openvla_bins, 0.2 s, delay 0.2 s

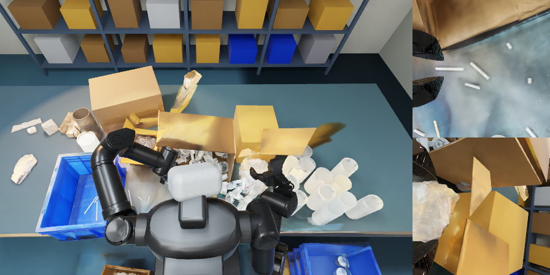R 282 144 1241, -23 -34 91, 96 -25 14, 92. L -239 243 1359, -19 49 85, -41 75 -52, 25. Camera 1315, 2 -57 -82

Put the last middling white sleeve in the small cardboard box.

128 128 128 128 128 128 255 128 134 137 128 128 128 71
